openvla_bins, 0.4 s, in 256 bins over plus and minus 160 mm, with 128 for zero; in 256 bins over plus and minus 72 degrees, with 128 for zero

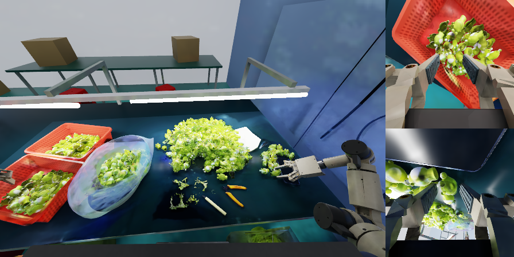R 482 247 702, -56 44 71, -17 77 -61, 42. L -785 230 515, -23 65 73, 83 -25 49, 42. Base. Head 0 41. Camera 679, 0 -75 -66

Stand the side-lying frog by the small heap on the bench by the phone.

127 129 130 128 128 128 141 128 128 128 128 128 128 145 128 128 128 128 128
